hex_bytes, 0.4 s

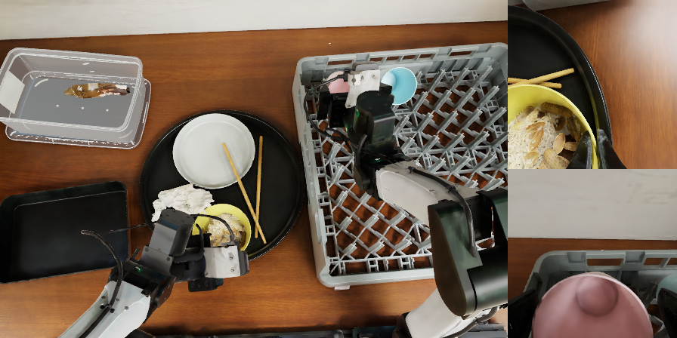R 183 739 471, -7 34 94, 100 0 8, 93. L -56 847 138, 63 74 22, 13 18 -97, 7. Camera 894, -1 93 36, 100 1 0

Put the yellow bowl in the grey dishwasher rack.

8B07E677D8027EC7FF0008DE77280280580980DFFF
